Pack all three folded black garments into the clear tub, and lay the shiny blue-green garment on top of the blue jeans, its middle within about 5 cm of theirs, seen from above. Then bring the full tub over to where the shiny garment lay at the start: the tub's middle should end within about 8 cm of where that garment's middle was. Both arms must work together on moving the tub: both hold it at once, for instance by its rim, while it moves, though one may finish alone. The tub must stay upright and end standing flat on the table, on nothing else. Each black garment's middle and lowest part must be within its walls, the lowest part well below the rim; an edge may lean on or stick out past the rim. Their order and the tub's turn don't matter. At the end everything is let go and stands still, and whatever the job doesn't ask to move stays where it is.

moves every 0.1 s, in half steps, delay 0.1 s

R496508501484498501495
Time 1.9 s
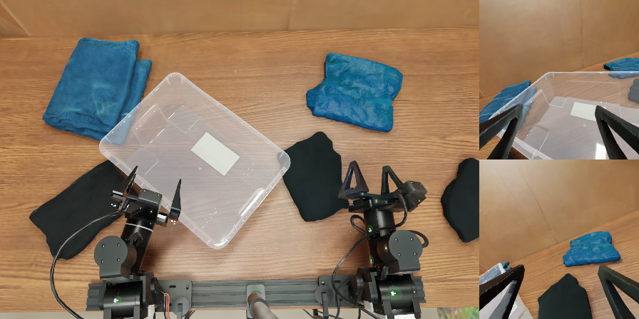C571 R572675310496501600590543504092 L459678306524504597595521476092

R491514502467496502495
R487502502461494503492
R483470503468494506494
R481468505468494506492
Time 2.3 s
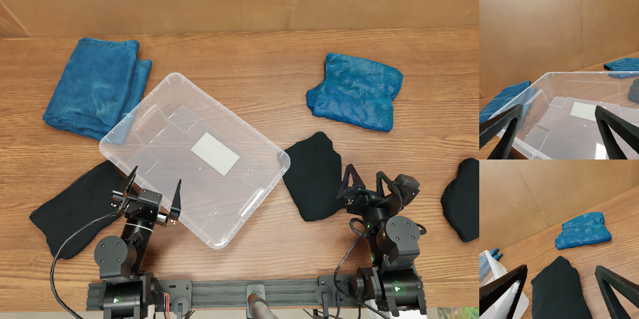C571 R572684310495528596591541492082 L459678306524504597595521476092

R479476506466494508494
R479478506466496508492
R478476508466496508494
R480476510468496506492
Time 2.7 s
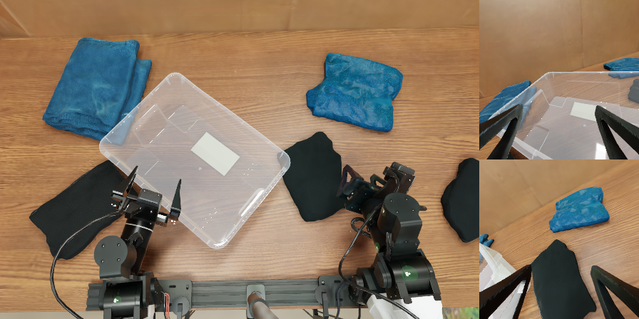C571 R570687310494551585591538484073 L459678306524504597595521476092

R479476512468498506494
R477478512466498506492
R477478514466498506494
R476478518467500504492
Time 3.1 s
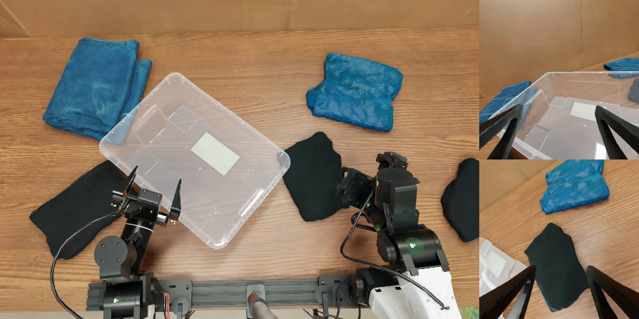C571 R568690309493573568591532475062 L459678306524504597595521476092

R476480518467500504494
R476482520467500502492
R478486518465502502494
R476484522467502500492
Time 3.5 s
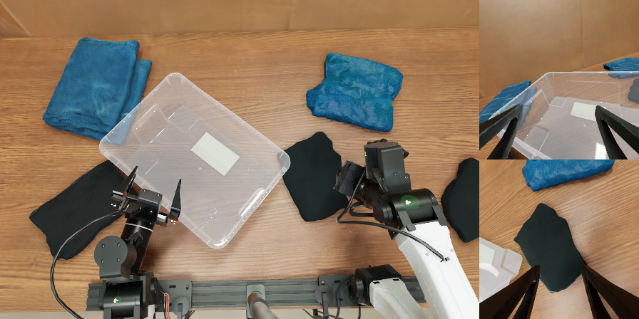C571 R566694308495591540592520466050 L459678306524504597595521476092

R478486522467502500494
R481484523482502501500
R481484523486504501494
R480486519482504499494
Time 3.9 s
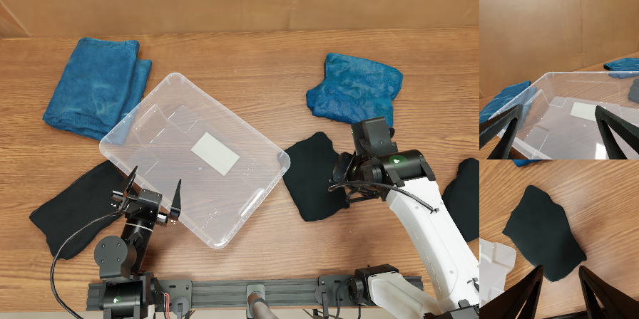C571 R564695309497598521592510463042 L459678306524504597595521476092

R482488521482504499500
R482492521480504498494
R482492519476504498495
R480492521480502498500
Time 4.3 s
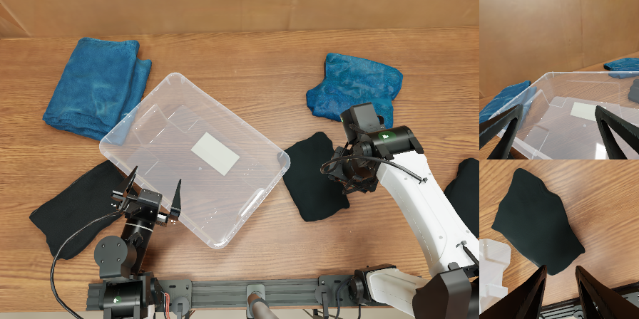C571 R563696308500600505592502461035 L459678306524504597595521476092

R484490521492502501500
R486484520
R488482518506502503500
R488484518506502503500
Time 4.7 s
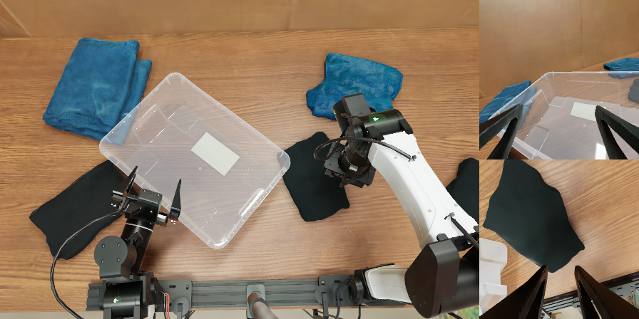C571 R562697309502600497592497461034 L459678306524504597595521476092

R489486516506502503500
R489486516506502503500
R492488511
R495494507
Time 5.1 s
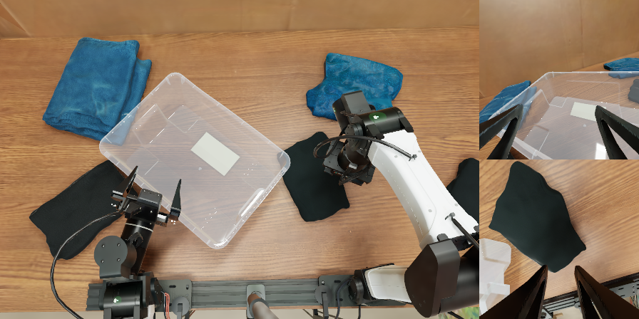C571 R561695311501600498592498461034 L459678306524504597595521476092

R497498504
hold
hold
hold
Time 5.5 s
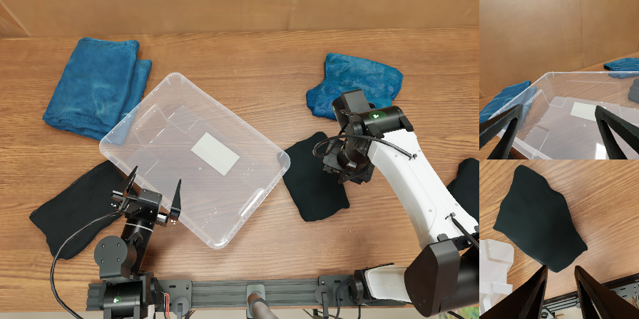C571 R561695311501600499592499460034 L459678306524504597595521476092

R501526504500496500500
R501552508500490500500
R503578505498486498500
R508594489491482496500
R509594485491484496500
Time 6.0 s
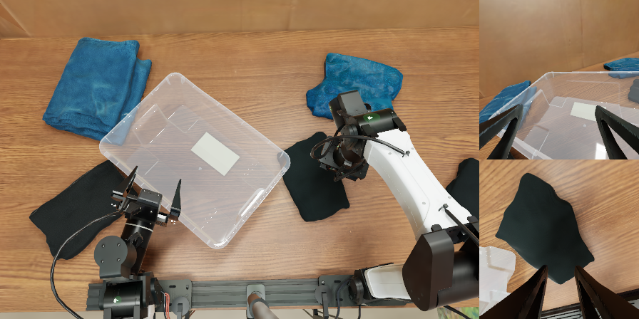C571 R560703315500600503593501464034 L459678306524504597595521476092

R509592483492486497500
R510584477492490497500
R511578472490492498500
R512568468492494499500
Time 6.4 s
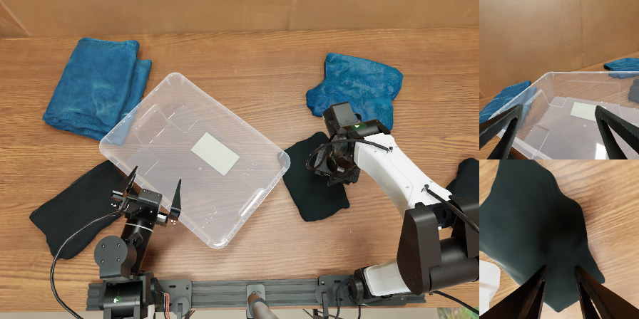C571 R560714316500600502594501467034 L459678306524504597595521476092

R512562466492494499500
R514550466491496496500
R515542464489496496500
R515538464489498496493
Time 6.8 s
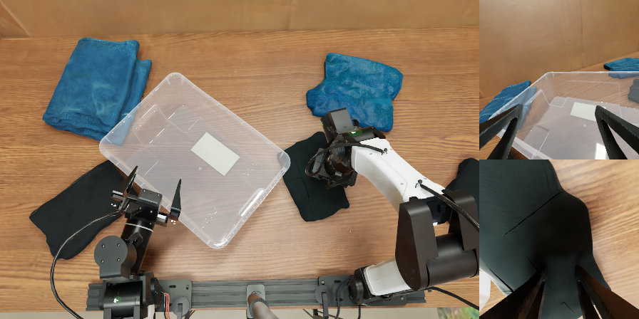C571 R560719316499600504595502468034 L459678306524504597595521476092

R513536464489498496493
R513536464488498498486
R513534464486498497486
R513534462487496495486
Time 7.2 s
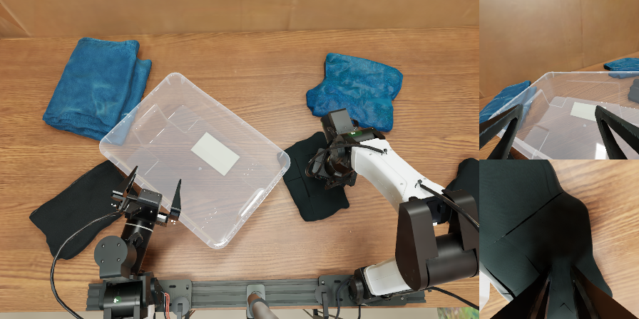C571 R560719316500600505595502468021 L459678306524504597595521476092

R513534464486498497489
R511534463488498500491
R509534463488498500493
R507534463486496499495
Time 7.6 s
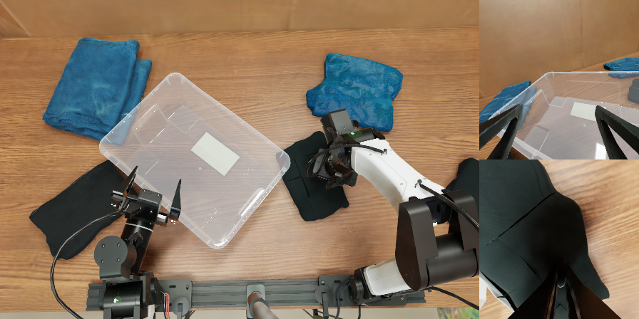C571 R560719316501600505595500468009 L459678306524504597595521476092

R509534463486498499495
R508504467488498500491
R507474471488498500491
R504444478490498500491
R500420500
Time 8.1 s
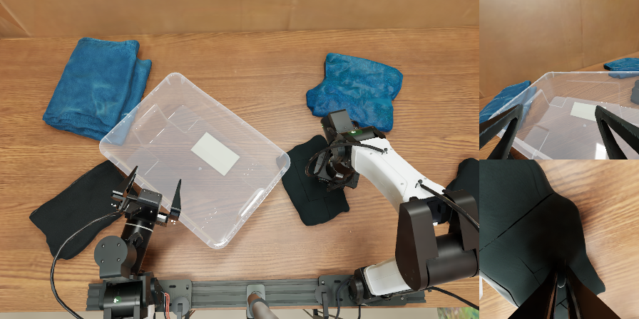C571 R561717311503600495595496469009 L459678306524504597595521476092

R499392518509496504492
R499378518511496504492
R499414516511498504492
R501454516512498502492
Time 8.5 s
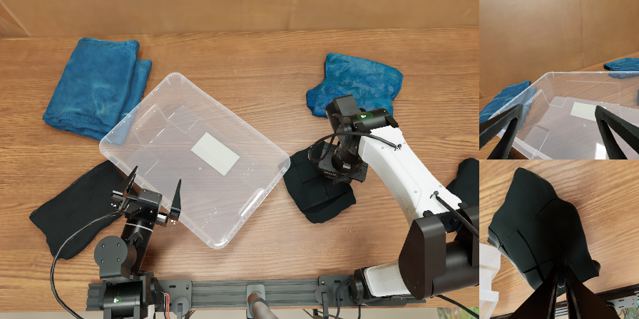C571 R560701313502600497595497469009 L459678306524504597595521476092

R503484505506498501492
R504490499
R504490501
R506490501
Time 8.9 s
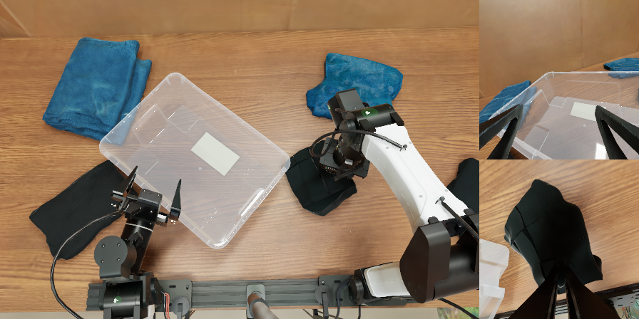C571 R560700314502600497595498469009 L459678306524504597595521476092

R504490501
R502490500
R502494500
hold
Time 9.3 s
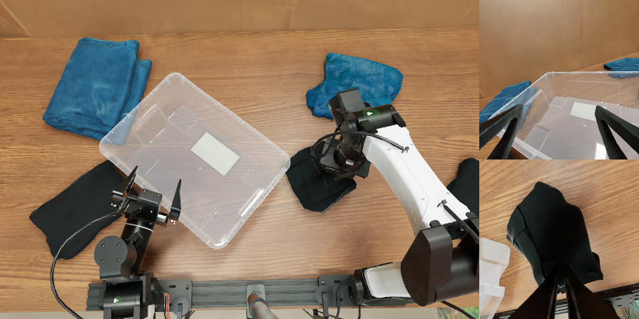C571 R560699314501600499595499470009 L459678306524504597595521476092

hold
hold
hold
R502470500508504501492 L488500498492494501500
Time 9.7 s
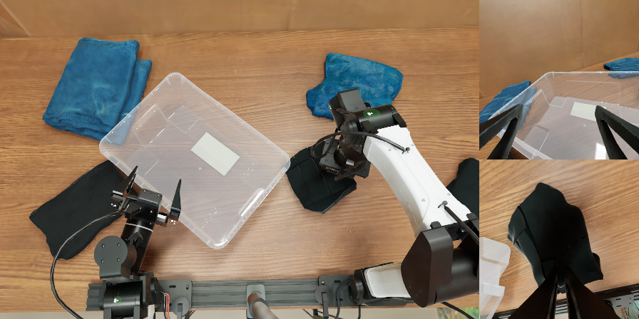C571 R560699314501600499595499470009 L459678306524504597595521476092

R502440500515506505492 L478502496484488499500
R499414506523510506492 L469490494482484501500
R498432510521510506492 L470480496489486502500
R500436510519512506492 L468474498489486502492
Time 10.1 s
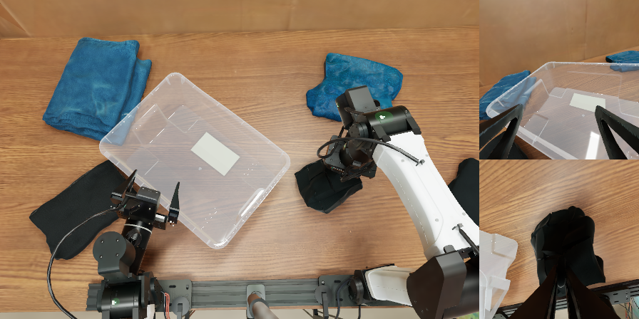C571 R560689313499600507595503470009 L457682305520515597596517478092

R501434506517514507492 L468474496487484502492
R501418508521516508492 L464474495484482501500
R499434508519514508492 L472472497491486502500
R499436508519514508492 L468472498491484502495
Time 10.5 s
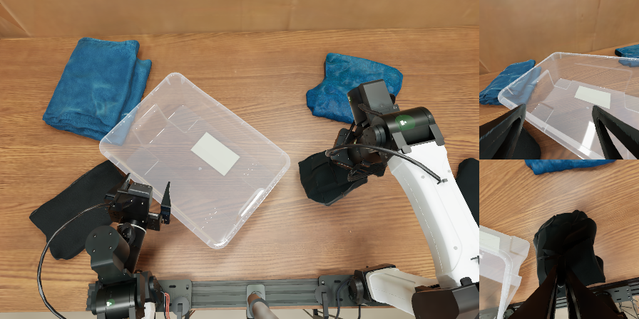C571 R560677313497598517594509467009 L453682304513526596598514483085

R499434506517516509492 L468476496487484502495
R499418508521516510492 L462476497484480501500
R499434508519514510492 L470472498489484502500
R484438509519510510492 L468472498489484502500
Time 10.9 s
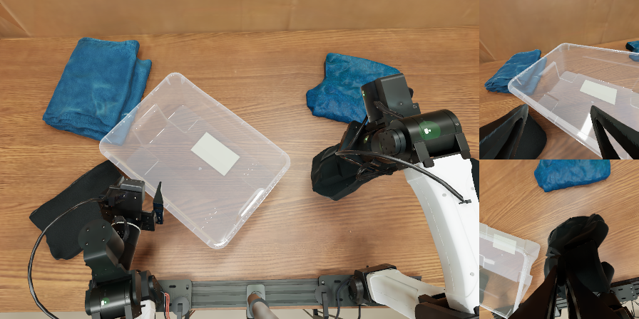C571 R560665314494596528592516464009 L449683303506536593599512490080

R470438509516506511492 L464476497488482500500
R459428511518504513492 L460476497484478499500
R466448510514502511492 L470476498490484500500
R451466511510498510492 L462474499486480499492
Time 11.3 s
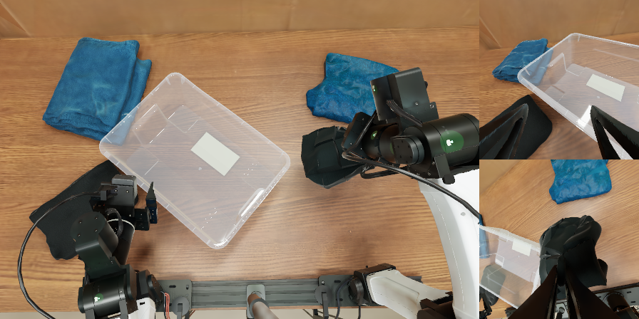C571 R557654315490592539590525464009 L444683302498546589599510497080

R435476512508492512492 L450476495478474496492
R416480515508486512492 L442476495473468493492
R409492520504486511492 L440476497473466493495
R407504521500486510492 L440476497473466491494
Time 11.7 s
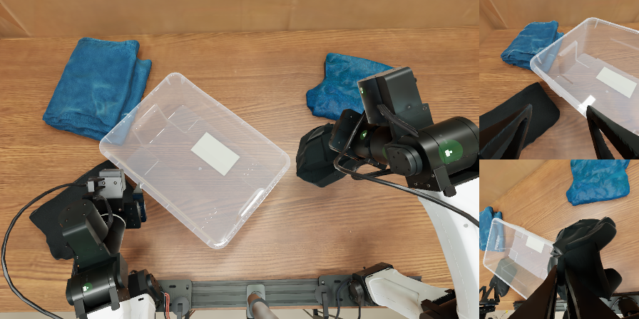C571 R547648315482588544591532473009 L438683300490560579599507507069

R407508521500488510492 L438478495473466491500
R407508519500490510492 L438478495475464491494
R405506517500490510492 L438478497476464489495
R405508519498492510492 L438478497476464489493
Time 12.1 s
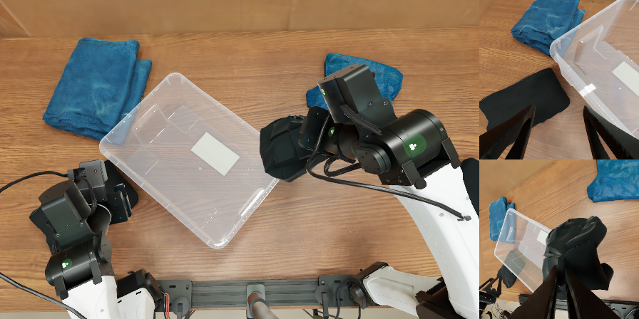C571 R531648317473586543592537484009 L429684297482577561597503524060

R405508519498492510492 L436478496474464487495
R403508519498492510492 L436480496474466487494
R403508517498492510492 L436480496476466487500
R403508517498494510492 L436480496476466485494
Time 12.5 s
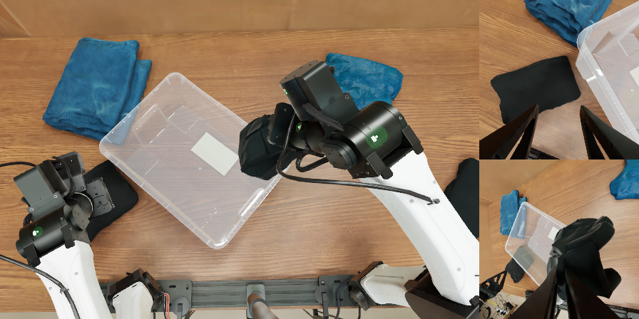C571 R518648319467585542591540490009 L421684296482588543592500538053

R404510515498496510492 L436482496476466485495
R402510514498496510492 L435480498476466485493
R402512514496496509492 L436484496474468485495
R401512516496498509492 L434486496475468483494
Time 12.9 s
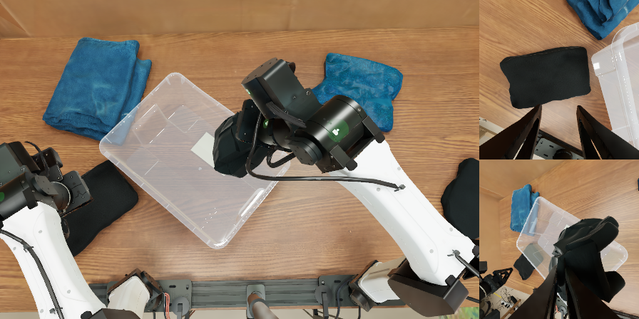C571 R504648320461583540589545495009 L413684293488597523585498553045

R399512516496498509492 L432486495475468483495
R400516514496498509492 L432488495475470483493
R400522512494500509492 L431490497475470483495
R406536511491502506492 L449490501485478491500
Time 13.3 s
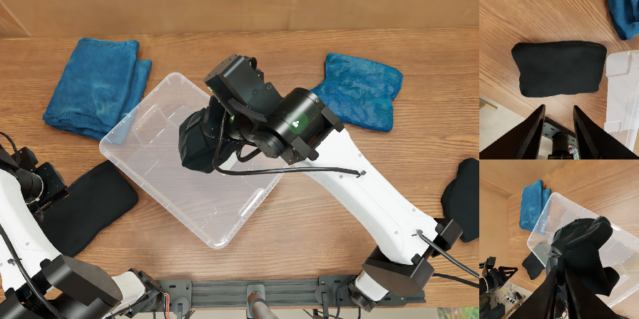C571 R490648322456581539587549497009 L404684292499600504576498565036

R408550511489504502492 L467492504496486499500
R421568510484506497492 L484488501501492504500
R431582508483508495492 L486488501501494504500
R452594505480510488492 L486488501501494504500
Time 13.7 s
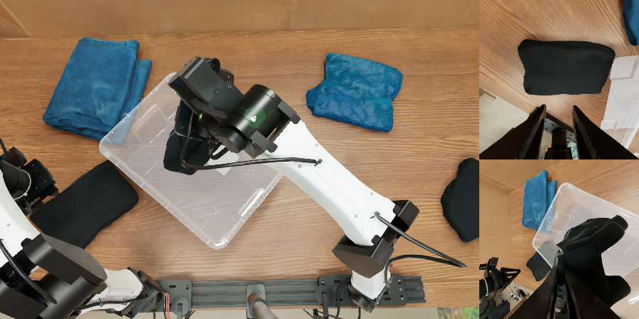C571 R477654324455582535587549495009 L401684292502600499572499569035

R463598503478510486492 L486488501501494504500
R471600501479512484492 L489492502
R476602500481512484492 L494498501
R480604496481512484492
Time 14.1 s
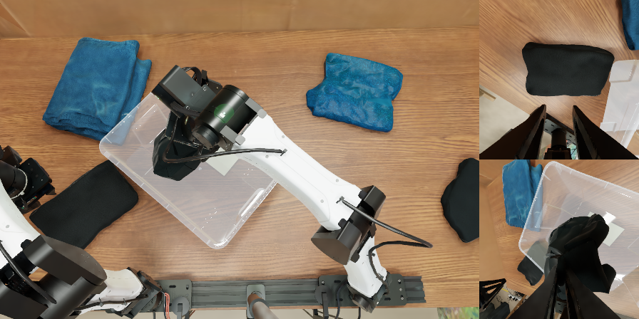C571 R474667324463589528590542487009 L399683292500600501571499571035

R485608495479512482492
R492616488480510478492
R495622481478508476492
R506616469480504476492
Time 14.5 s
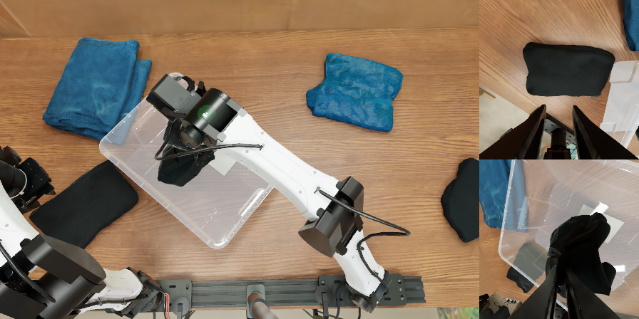C571 R473681324472594521592532479009 L399683292500600500570500571035

R517618461478504474492
R530614459481502472492
R536606462482504474492
R541596465484504477492
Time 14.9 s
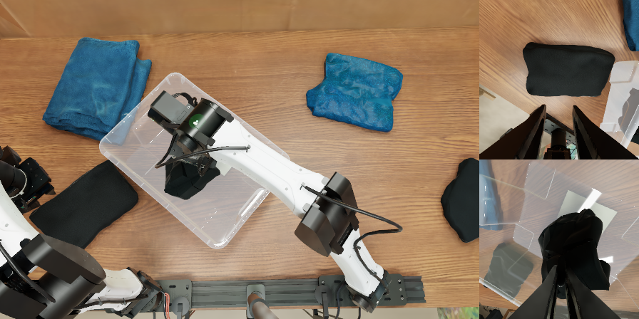C571 R477695319484598512595519476009 L399683292500600500570500571035

R547584468486504479492
R548570472487506481492
R551562475487506481492
R551554475489506484492
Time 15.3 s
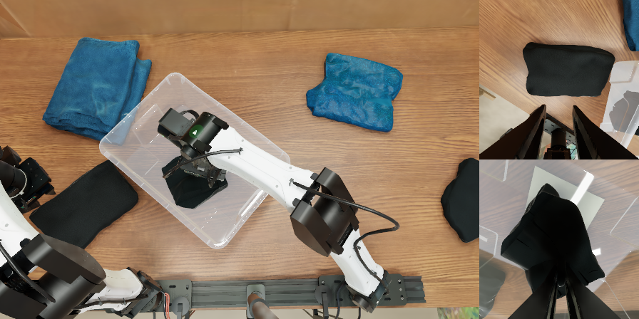C571 R484707314495600503597506475009 L399683292500600500570500571035

R555554478491508484492
R543538488494508489492
R529524495496506491492
R518514499499506496519
